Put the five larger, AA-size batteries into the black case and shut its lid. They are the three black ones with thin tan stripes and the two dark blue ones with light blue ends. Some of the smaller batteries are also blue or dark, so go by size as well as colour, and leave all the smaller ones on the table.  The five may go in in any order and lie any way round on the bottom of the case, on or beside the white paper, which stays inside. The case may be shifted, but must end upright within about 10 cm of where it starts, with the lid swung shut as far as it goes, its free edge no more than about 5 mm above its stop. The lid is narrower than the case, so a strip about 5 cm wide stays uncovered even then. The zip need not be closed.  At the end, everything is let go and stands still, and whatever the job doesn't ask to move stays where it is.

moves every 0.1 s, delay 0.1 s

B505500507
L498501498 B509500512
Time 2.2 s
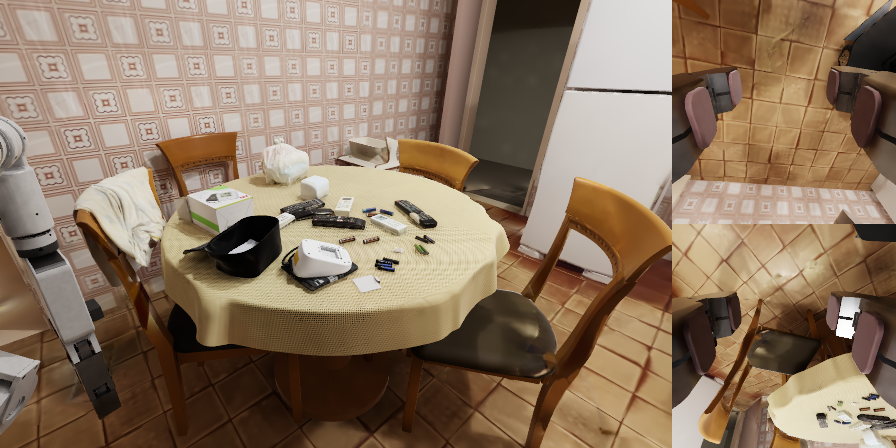C526 R629580302501595530400501499101e684516227 L392631347503600493574493434102e365589319 E500526

L499501498 B514500516
B517500520
L499501499 B518500522
L499501499 B518500523
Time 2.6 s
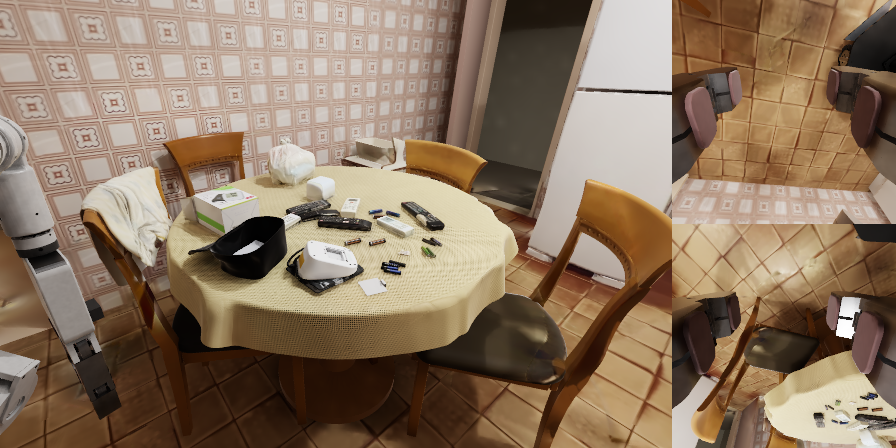C527 R630580302501595530400501500101e685516226 L394631348503600493574493433102e367589320 E500526

B518500523
B518500523
B518500523
B518500523
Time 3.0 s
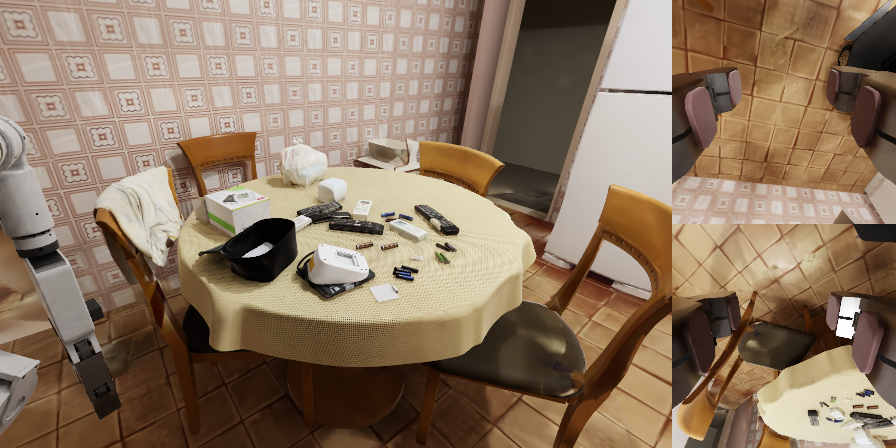C527 R623582303501595530400501499101e679518228 L387632347503600493575493434102e359590319 E500526

B518500523
B519501524
B519501523
B519501523
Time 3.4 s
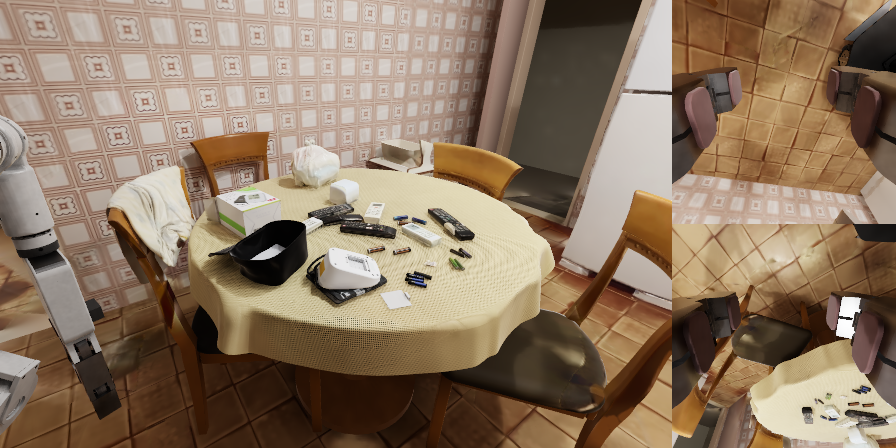C526 R629580305500595530400501498101e685516230 L392630347503600493575493434102e365588319 E500526

B518501524
B518501524
B518501524
B518501524
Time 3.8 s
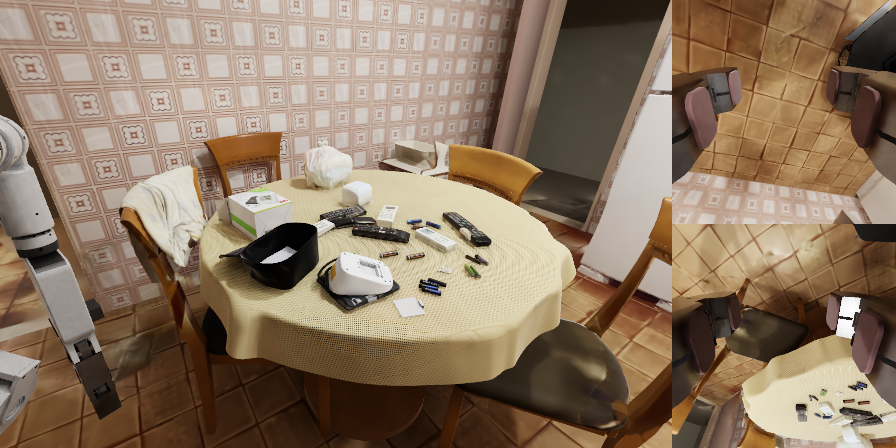C527 R625585306501595530400501500101e681521230 L389636351503600492574493433102e362594323 E500526

B519500523
B519500523
B519500523
B518501523
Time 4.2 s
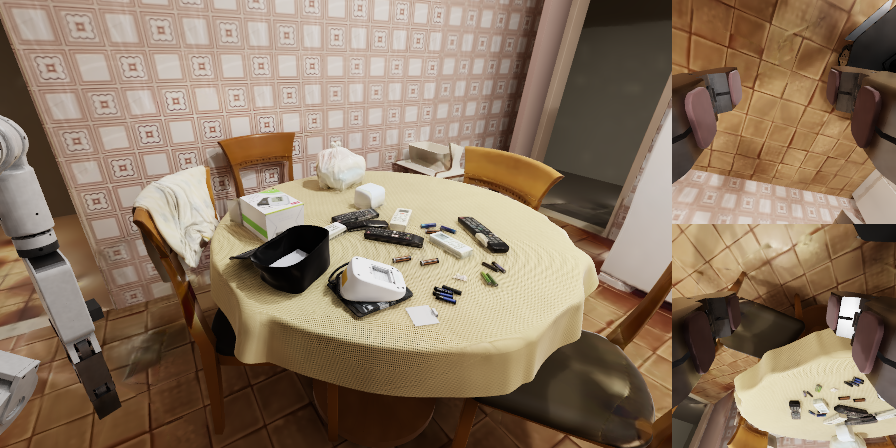C526 R628582302500595530400501498101e684518227 L391633344503600493575493434102e364591316 E500526

B518501523
B518501524
B518501523
B519501523
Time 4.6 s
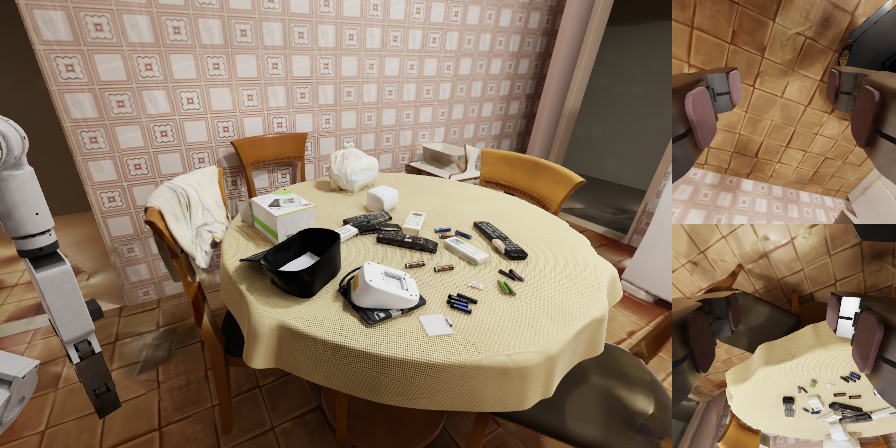C527 R623579299501595530400501499101e678516223 L387630344503600492574493433102e359588316 E500526

B519500524
B519500524
B518500524
B518501523
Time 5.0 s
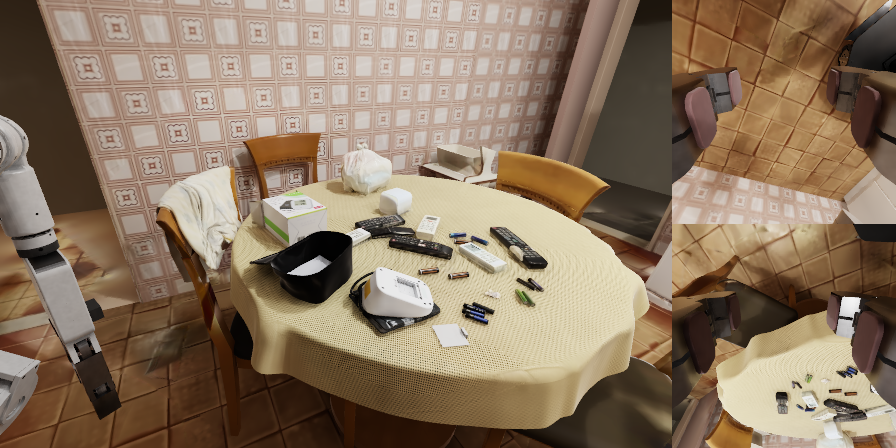C526 R628582303501595530400501499101e683518228 L392633348503600492574493434102e364591320 E500526

B518501523
B518501523
B519501523
B519500524
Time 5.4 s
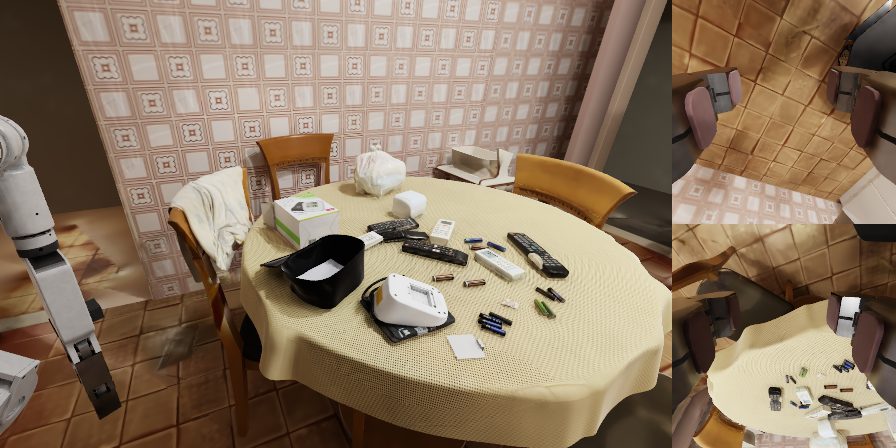C527 R629584303500595530400501499101e685520228 L392635346503600493575493434102e365593318 E500526

B519500524
B519500524
B518501524
B518501523
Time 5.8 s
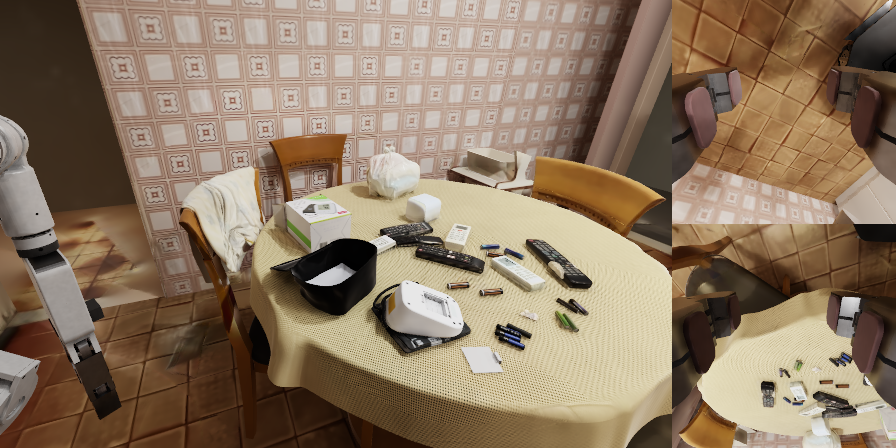C527 R627584302501595530400501500101e682520226 L390635347503600492574493433102e363593319 E500526

B518501523
B518500523
B519500523
B519500523
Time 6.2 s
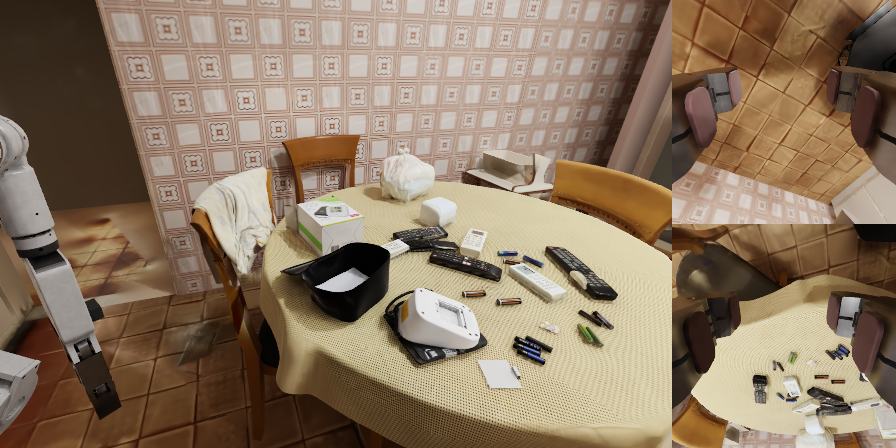C526 R629582306500595530400501498101e685518231 L392633347503600493575493435102e365591318 E500526

B519500524
B519501524
B518501524
B518501524
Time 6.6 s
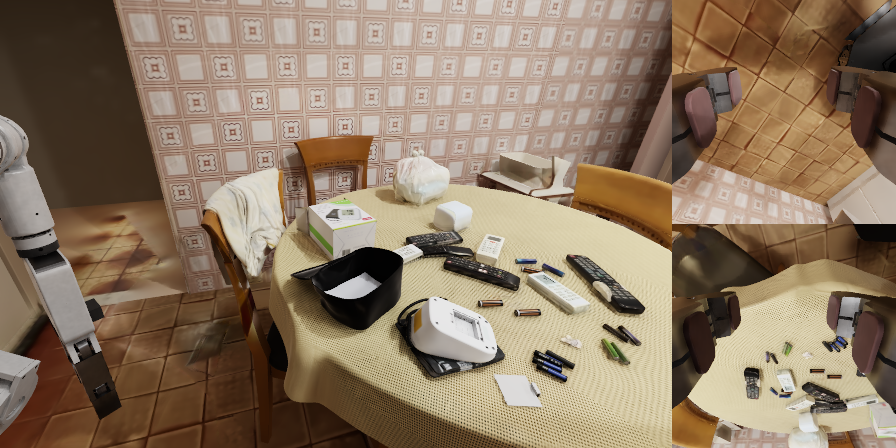C526 R628583300501595530400501501101e682519223 L392634347503600492574493433102e364592320 E500526

B518500523
B518500523
B519500523
B519500523
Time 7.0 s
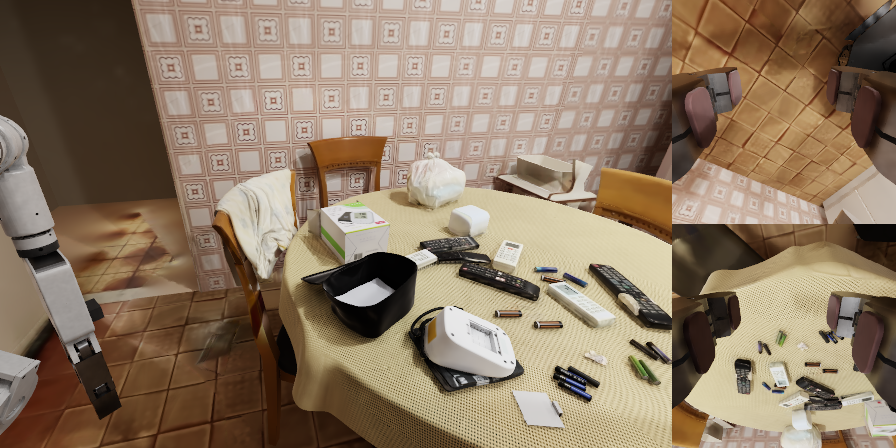C526 R625581301501595530400501499101e681517226 L389632346503600492574493434102e361590318 E500526

B519500523
B519501524
B518501524
B518501524
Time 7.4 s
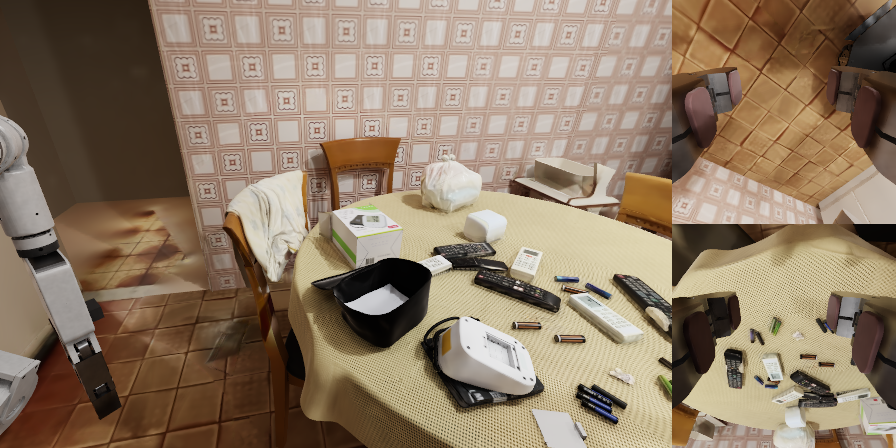C526 R626578306501595530400501499101e682514230 L390628351503600492574493434102e363586323 E500526

B518500524
B519500523
B519500523
B519500523
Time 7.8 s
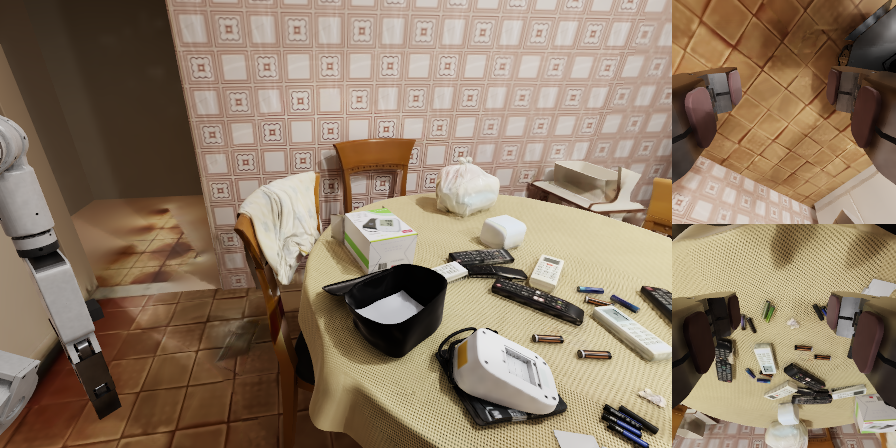C526 R623585302501595530400501500101e677521226 L387636349503600492574493433102e359594321 E500526

B519500523
B518500523
B518500524
B518500524
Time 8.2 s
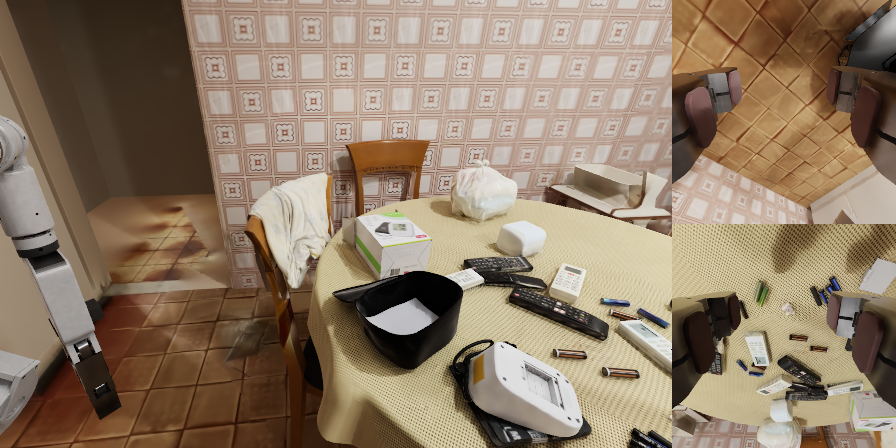C526 R626586305501595530400501499101e681522229 L390637350503600492574493434102e362595322 E500526

B519500524
B519500523
B519501523
B514500518
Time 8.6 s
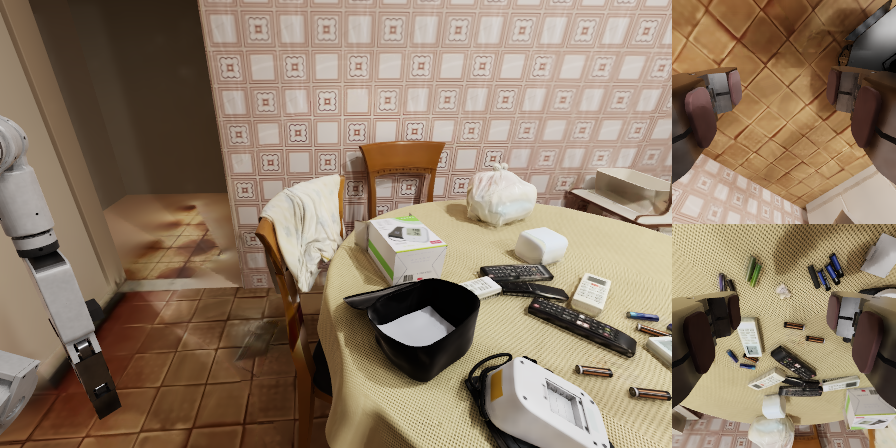C526 R627580303501595530400501500101e682516227 L391631348503600492574493433102e363589320 E500526

B509500512
B505500508
hold
hold
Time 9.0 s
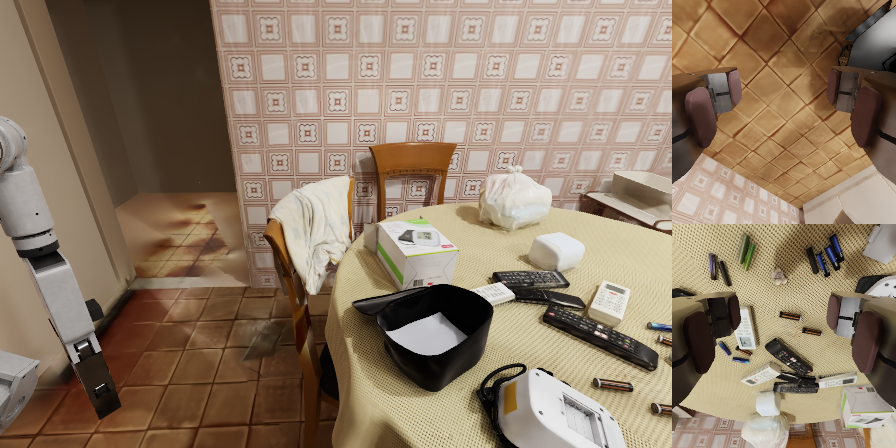C526 R628580304500595530400501499101e684516229 L392631347503600493575493434102e365589318 E500526

hold
hold
E312563
E312563
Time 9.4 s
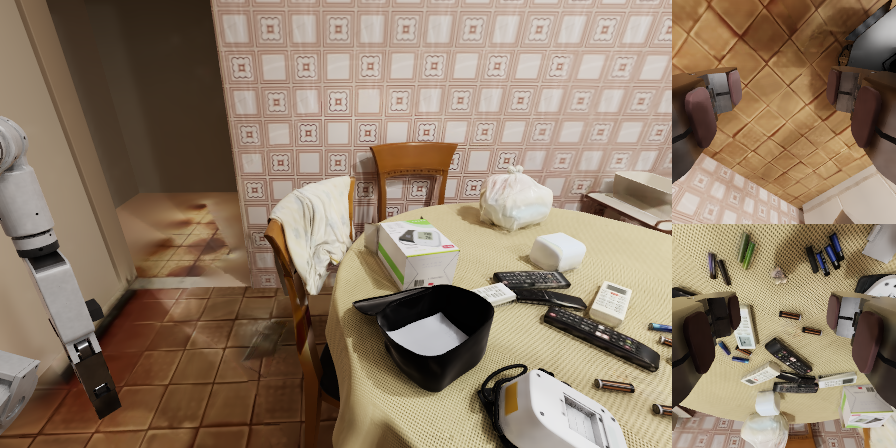C526 R629580304500595530400501499101e684516229 L392631347503600493575493434102e365589318 E495528

E355525
E425501
E480500
hold
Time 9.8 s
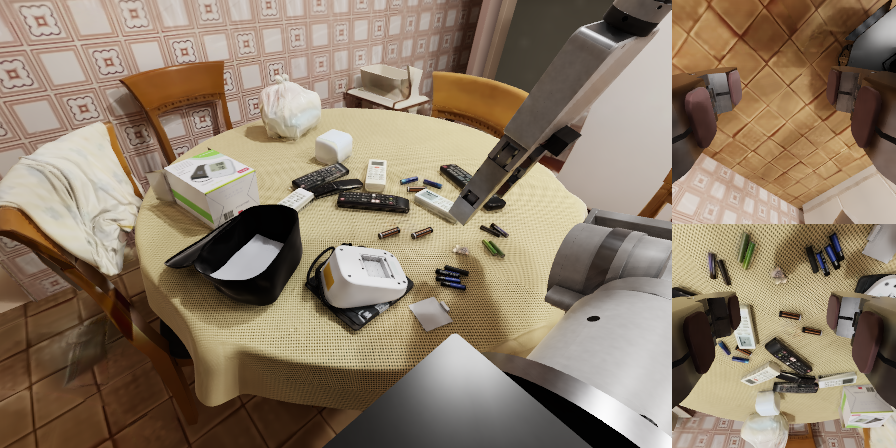C539 R563576365482595525421501439101e653513338 L348627257507600496599493492102e343585219 E463539

hold
R500500500500501500500e499499500
R499500501499504501500e498498501
R497501501497508501500e496496502
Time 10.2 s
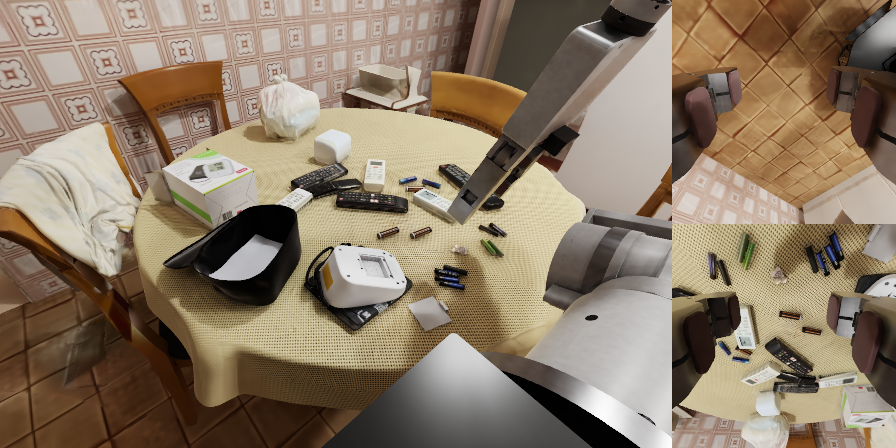C539 R562577365482595525420500440101e652512339 L347627257507600496599493493102e343585218 E462539

R496502502495511501500e493493504
R495502504494514502500e492492505
R494504504494518502500e491492505
R493505504493521502500e489490506
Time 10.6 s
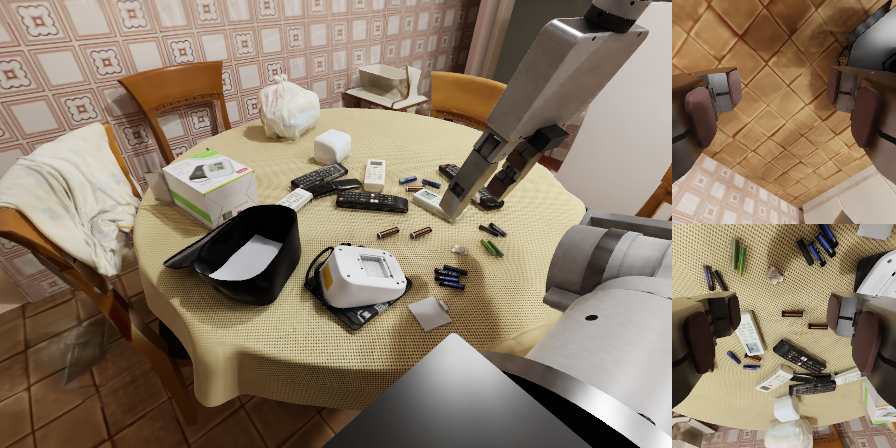C539 R560577367484596522410495456101e649510341 L347627257507600496599493493102e343585218 E462539

R492505505492522502500e487489507
R492506507492524502500e485489508
R491507507492526501500e484488510
R491508507492528500500e482488510
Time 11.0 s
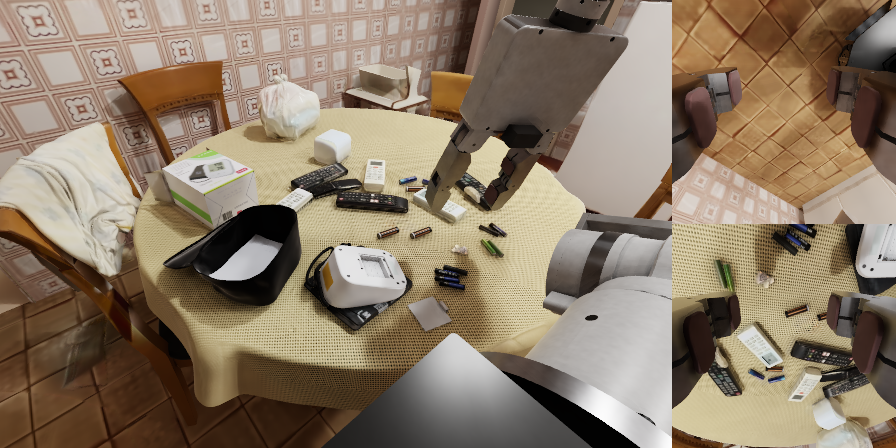C539 R557580369487598516401488491101e644506344 L347627257507600496599493493102e343585218 E462539

R491509508492528500500e481489510
R491510509493528500500e482490511
R491510509493529499500e481491511
R491511508494528499500e481491511
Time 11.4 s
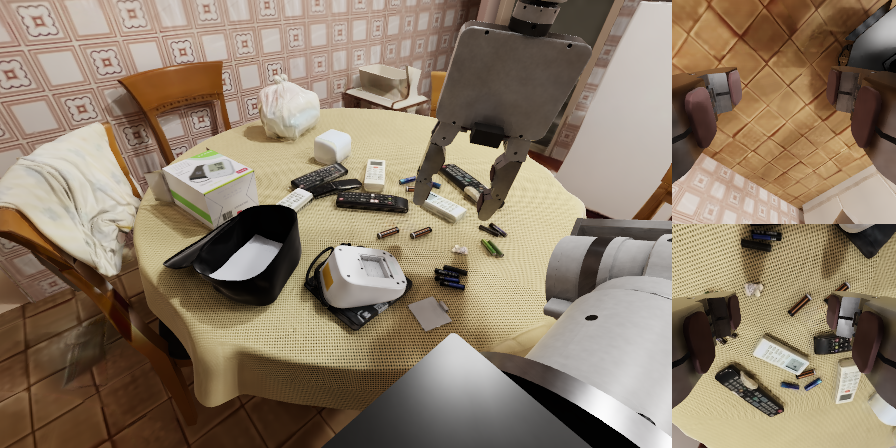C539 R553583373492599509407489535101e637502348 L347627257507600496599493493102e343585218 E462539

R491512509495527499500e482493510
R492511509495526498500e482494510
R493511508495524498500e482494510
R493511507496522498500e484496509
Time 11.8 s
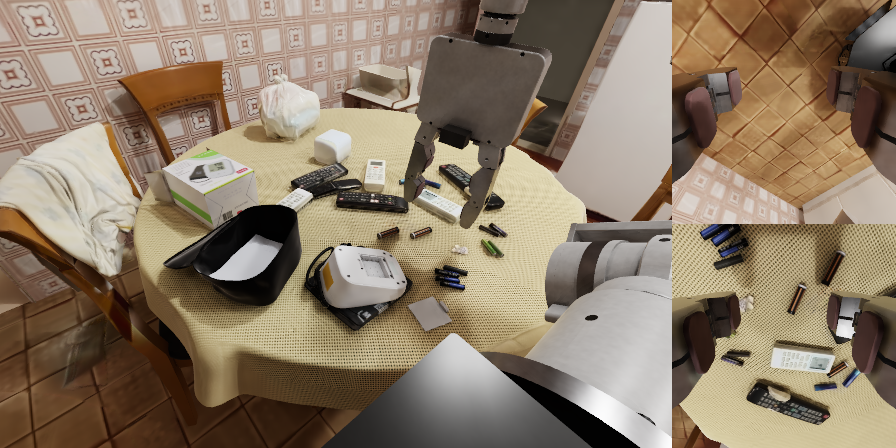C539 R550588377497600504428495569101e629499352 L347627257507600496599493493102e343585218 E462539

R495510507497520498500e486497508
R495509506498516498500e488497507
R496507505499513498500e490498505
R497505503499510499500e493498504
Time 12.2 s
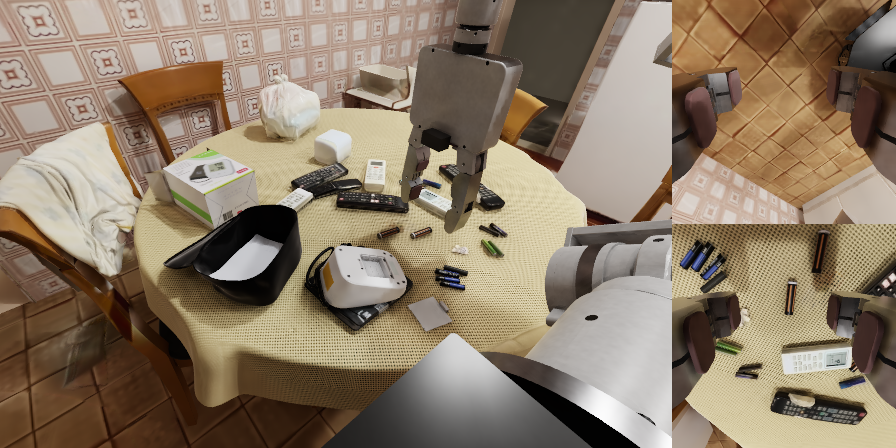C539 R547592379500600501450499586101e624498355 L347627257507600496599493493102e343585218 E462539

R499503502499506499500e496499502
Re498500501
hold
hold
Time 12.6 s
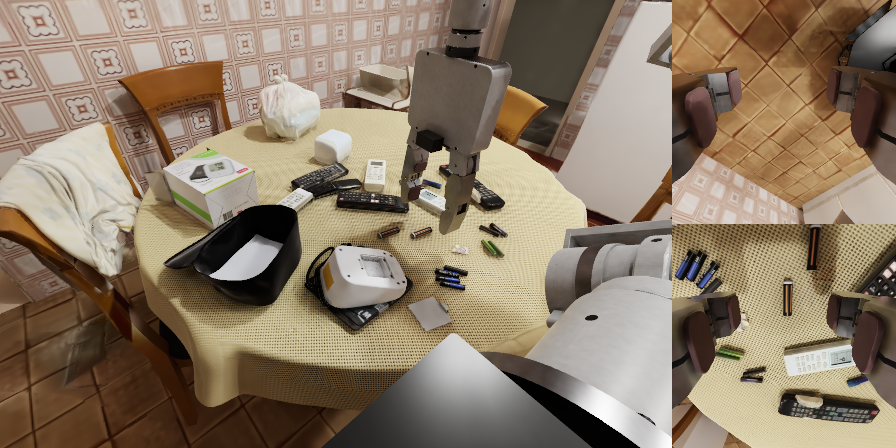C539 R547593380501600500456500590101e622497356 L347627257507600496599493493102e343585218 E462539

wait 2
R499505500500500500460
R499511501500500500460
R500513502500500500477
R500513502500501500473
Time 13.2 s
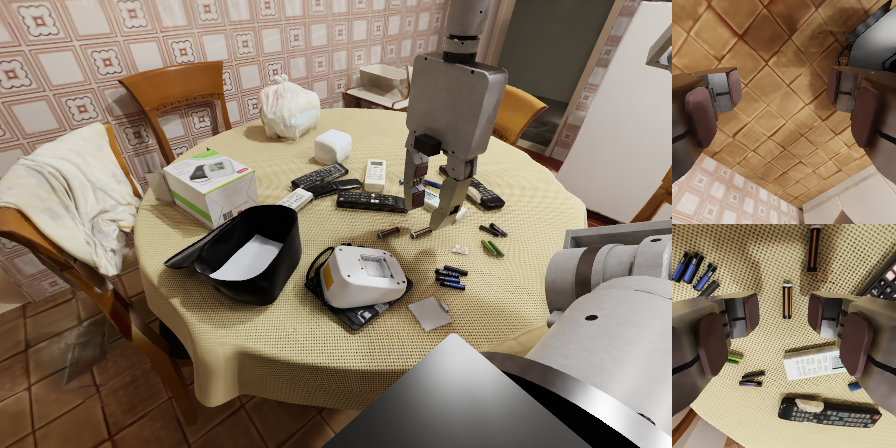C539 R546595380501600500456501590051e622498357 L347627257507600496599493493102e343585218 E462539

R499513501
R499513501500500500507
R500514501
R500514500
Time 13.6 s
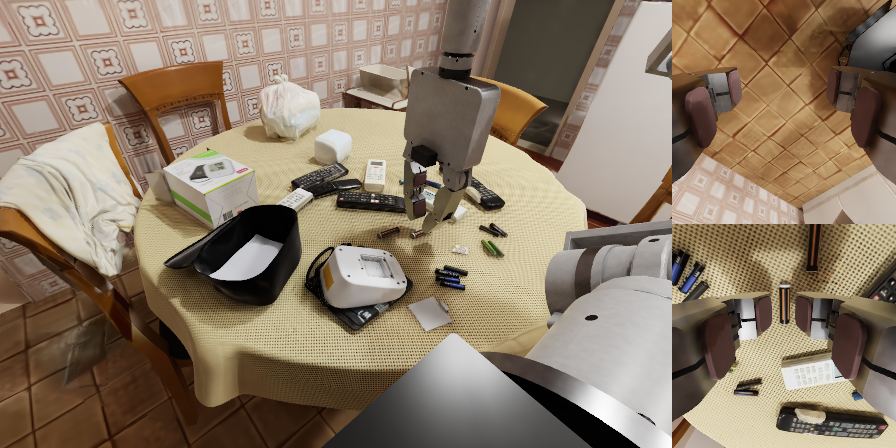C539 R546601381500600500457500590032e622499358 L347627257507600496599493493102e343585218 E462539

R501513500
R501512500500500500508
R500508500
R500505499
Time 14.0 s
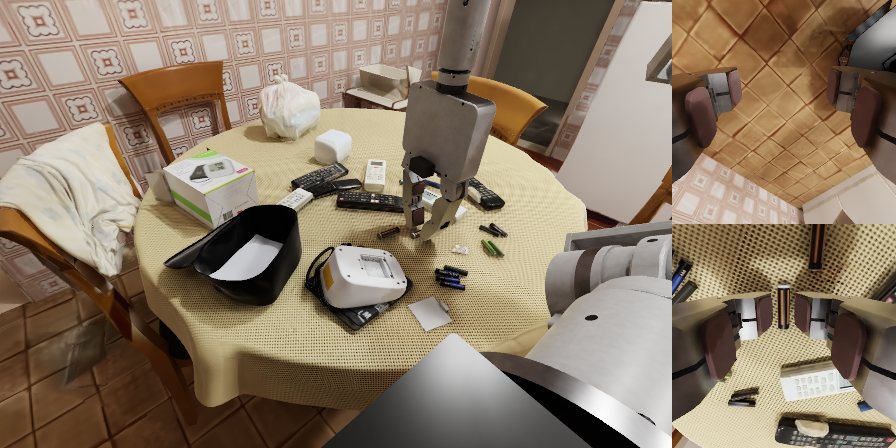C539 R546606381500600500457500590029e623501359 L347627257507600496599493493102e343585218 E462539

R500505499500500500508
R500505500
R500504500
R500502500
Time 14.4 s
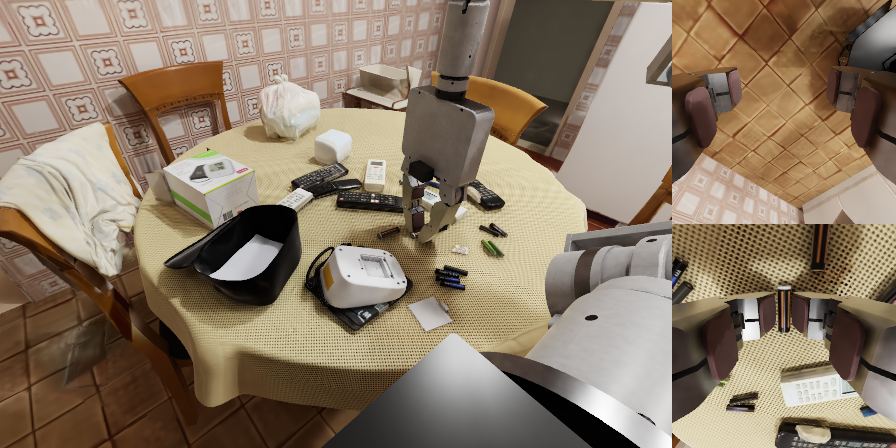C539 R546608381500600500457500590029e623501359 L347627257507600496599493493102e343585218 E462539

R500501500500500500505
hold
R500501500
R500501500500501500494
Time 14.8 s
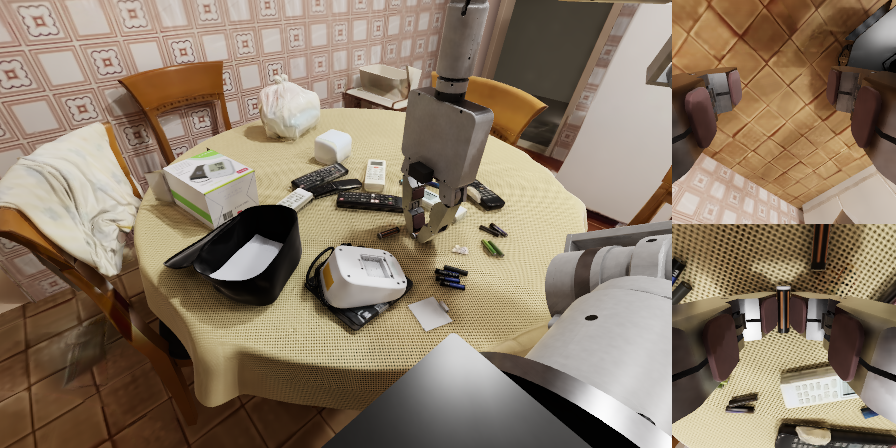C539 R546608381500600500457500590029e623501359 L347627257507600496599493493102e343585218 E462539

R501500500500501500484
hold
hold
R500500500500500500505
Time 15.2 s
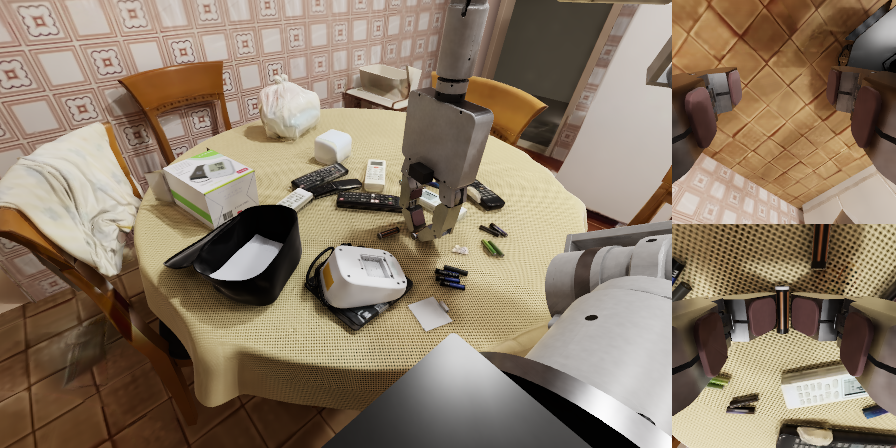C539 R546609381500600500457500590015e624502359 L347627257507600496599493493102e343585218 E462539

hold
hold
hold
hold
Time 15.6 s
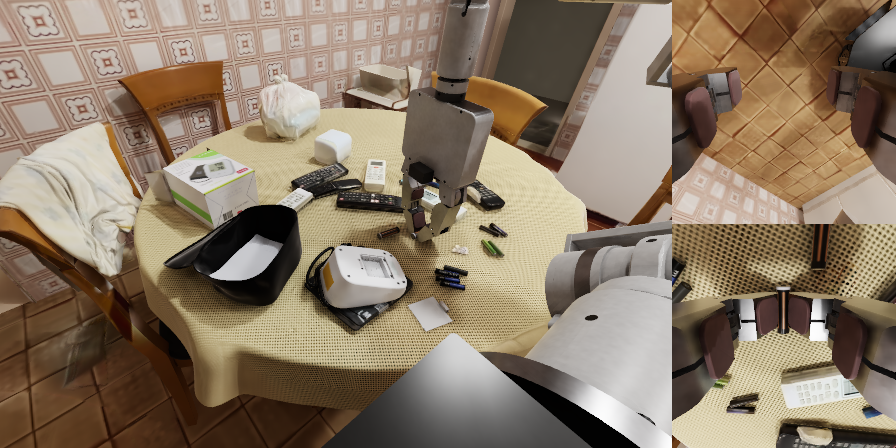C539 R546609381500600500457500590017e624502359 L347627257507600496599493493102e343585218 E462539

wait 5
R500499500
R499498500
R499496500
R500495500
R500493500
R500490500
R500489500
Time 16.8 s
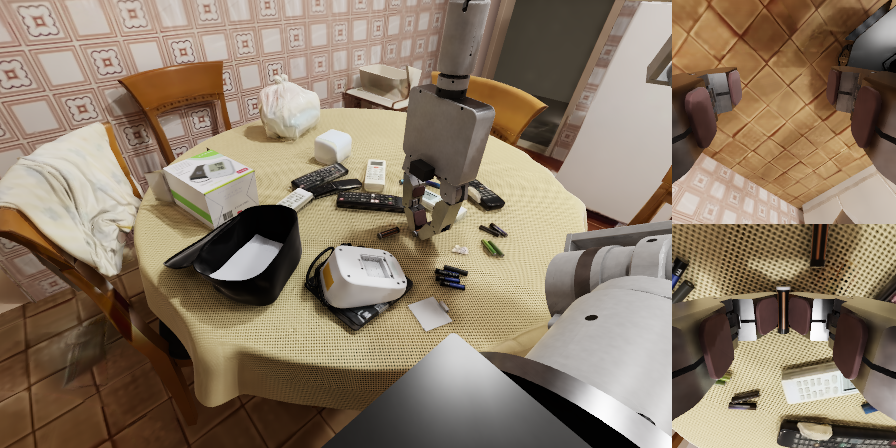C539 R546607381501600500458500591017e623501359 L347627257507600496599493493102e343585218 E462539

R499489501
R499489501
R500489500
R500494500
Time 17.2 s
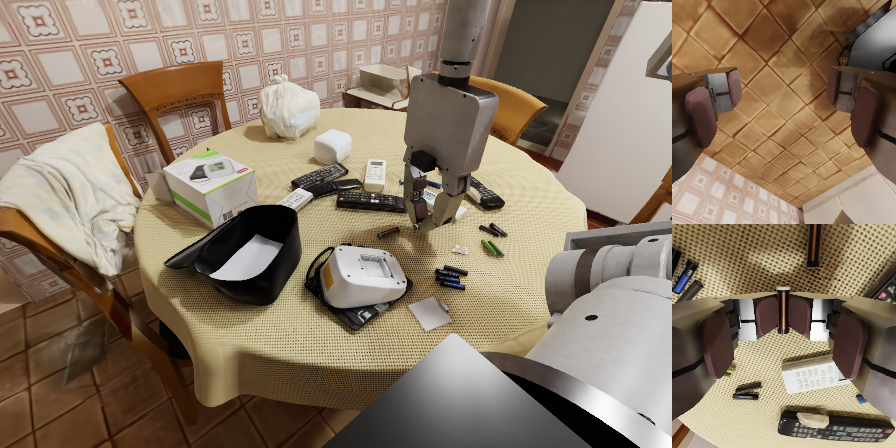C539 R546602381501600500458500591017e623500358 L347627257507600496599493493102e343585218 E462539

R499498500
hold
hold
R497497501500501500500e495497501
R486492503500506499500e481490503
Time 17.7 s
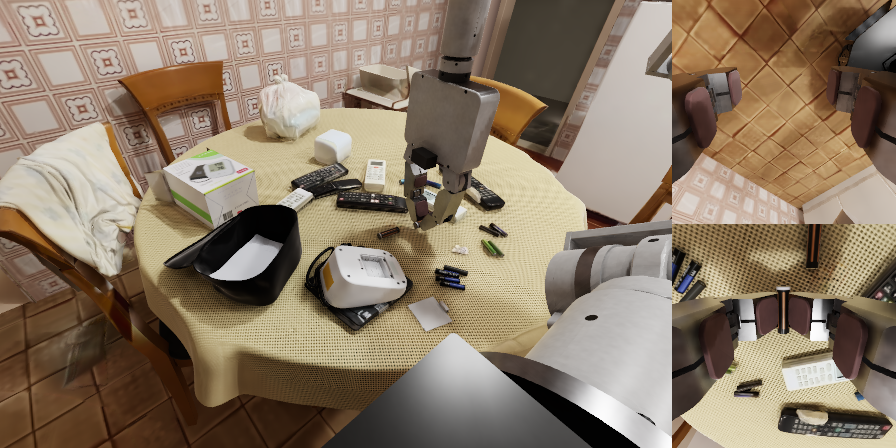C539 R546601381501600500458500591017e621499358 L347627257507600496599493493102e343585218 E462539

R470485505500513498500e461481504
R455479505500519497500e443475504
R440476502501522497500e429474501
R426476496501523498500e419476496
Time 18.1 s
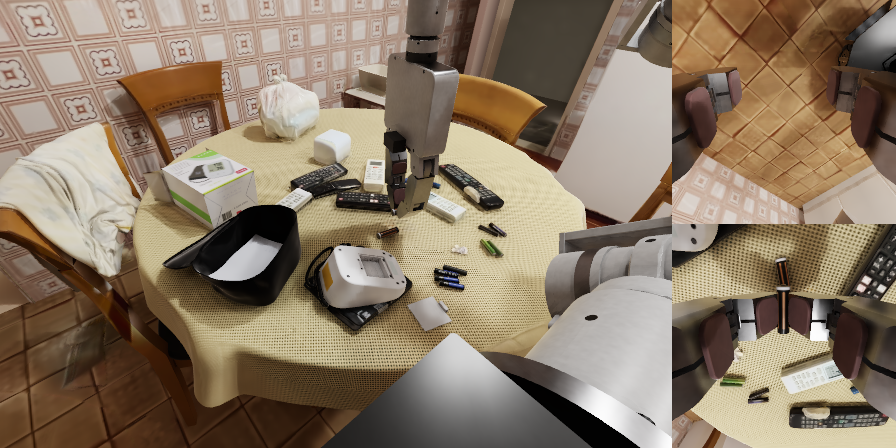C539 R531594383503600500480501598017e604492358 L347627257507600496599493493102e343585218 E462539

R415477487502524499500e412480490
R409481477502523500500e411487483
R408486468501520501500e415494479
R415491463501517502500e424500476
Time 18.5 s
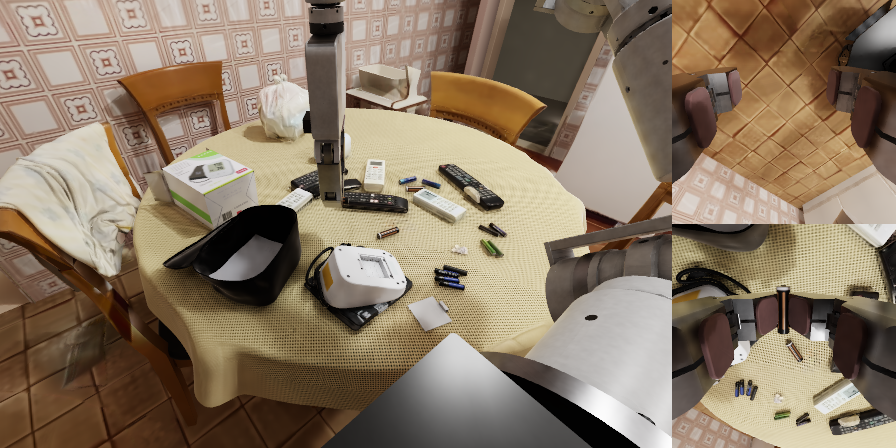C539 R495585376503600501516499599017e570485354 L347627257507600496599493493102e343585218 E462539

R428495461500514502500e437503475
R446497466500510501500e453505479
R468499479500506501500e472504487
R487500491e490502495
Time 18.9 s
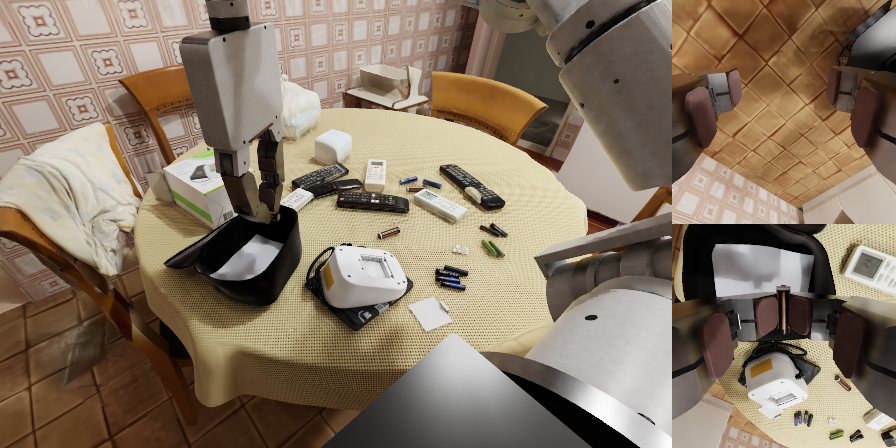C539 R468582362501600500534500594017e547486345 L347627257507600496599493493102e343585218 E462539

R497500499
hold
hold
hold
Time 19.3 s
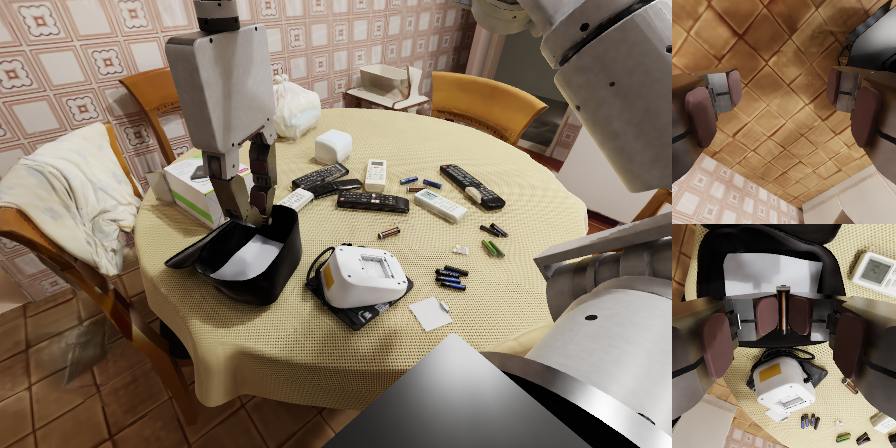C539 R466582360500600500535500594017e545486344 L347627257507600496599493493102e343585218 E462539

R501505502
R503511504
R503508503
R503508504
R503511505
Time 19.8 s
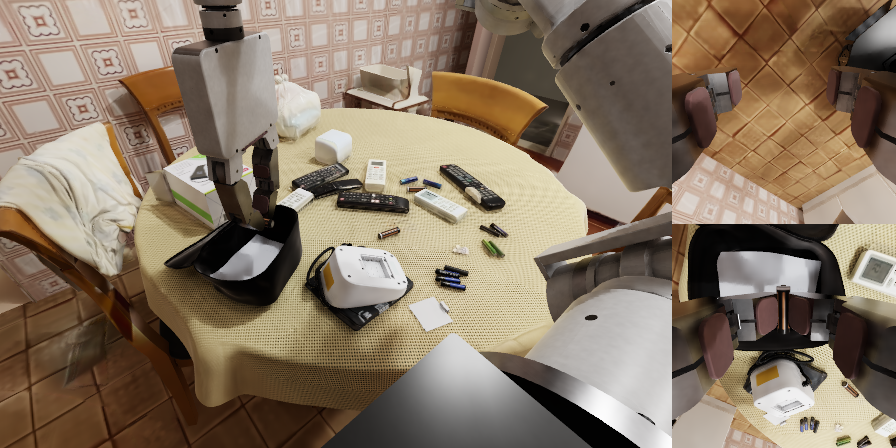C539 R467585361500600500535500594017e546486345 L347627257507600496599493493102e343585218 E462539

R503508504
R501509501
R500512500
R501514499
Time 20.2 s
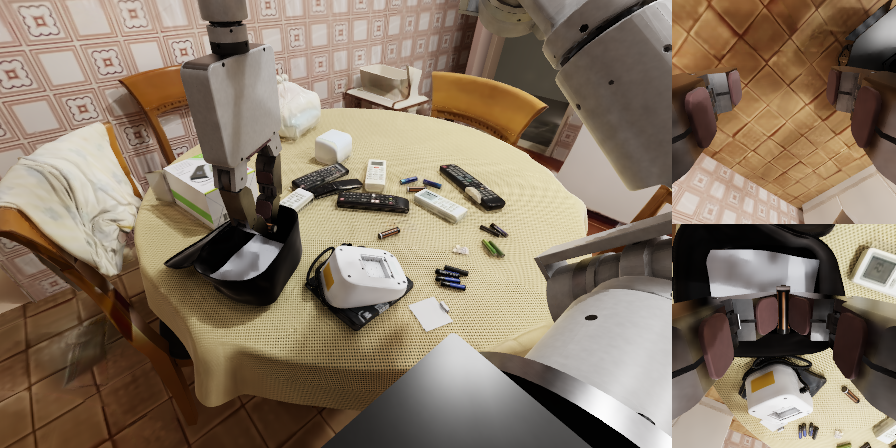C539 R467589363500600500535500594017e547487347 L347627257507600496599493493102e343585218 E462539

R501514500
R501514500
R500514500
R500514500
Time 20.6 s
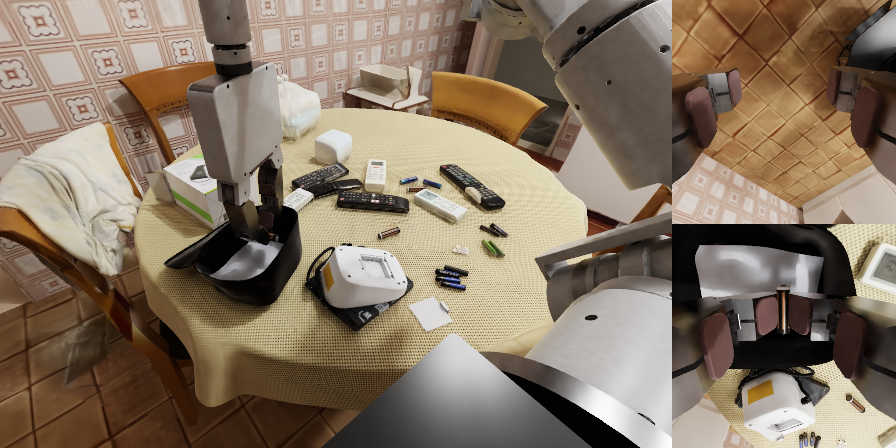C539 R467595363500600500535500594017e548488349 L347627257507600496599493493102e343585218 E462539

R501514500
R501514500
R501513500
R501510499
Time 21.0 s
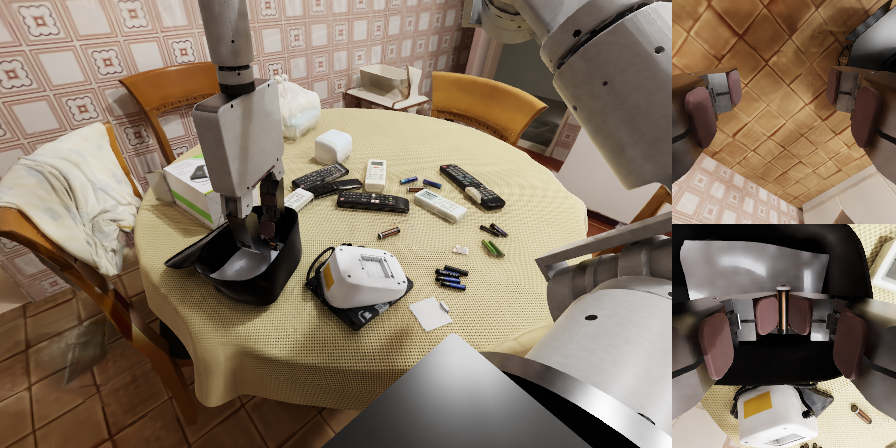C539 R467601363500600500535500594017e548489351 L347627257507600496599493493102e343585218 E462539

R500506499
R500502500500500500522
R500500500500500500522
R500494499500500500506
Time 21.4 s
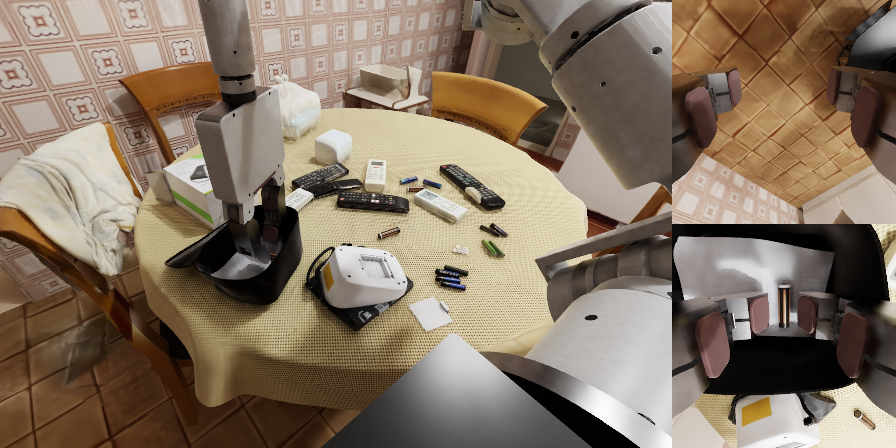C539 R467603362500600500535500594036e548489351 L347627257507600496599493493102e343585218 E462539

R499489497
R499487497
R499486497500500500506
R499491498
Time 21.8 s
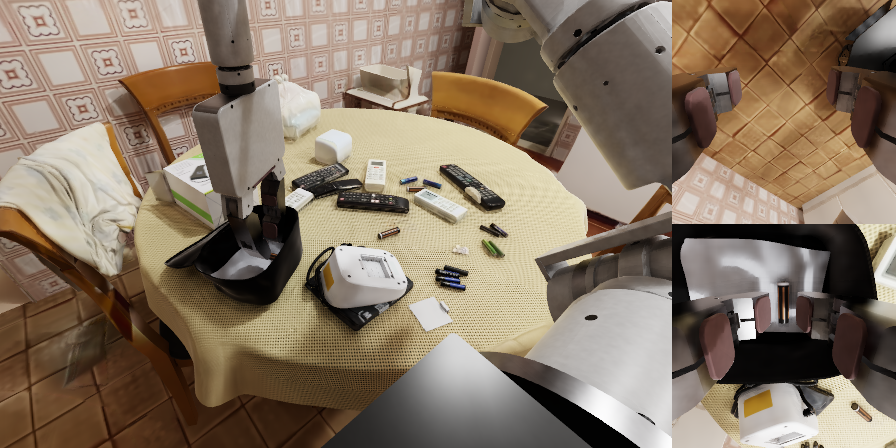C539 R468600362500600500536500593038e548488350 L347627257507600496599493493102e343585218 E462539

R498491497
R499488496500499500506
R499492498500499500512
R498492498500500500508
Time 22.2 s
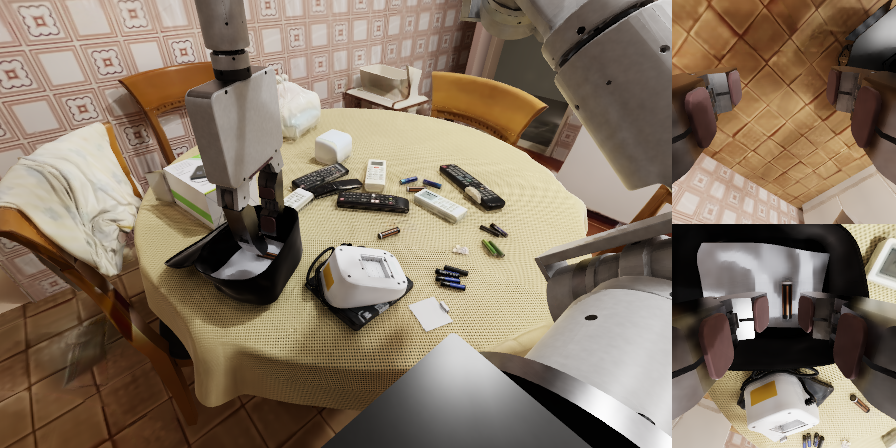C539 R467595361500600500536500593039e548487348 L347627257507600496599493493102e343585218 E462539

R498488497500500500511
R499492498
R499491498500499500513
R499488497500499500512
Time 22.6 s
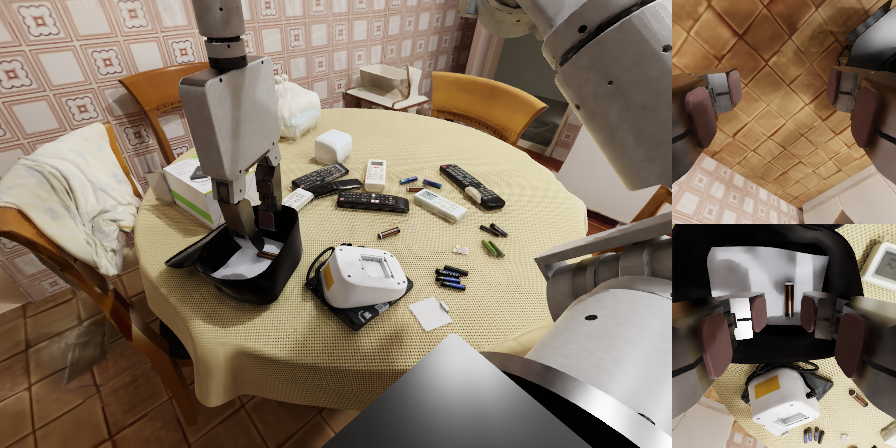C539 R467592360501600500536500593051e547487347 L347627257507600496599493493102e343585218 E462539

R498492498
R499492498500500500519
R499488496500500500514
R499491497
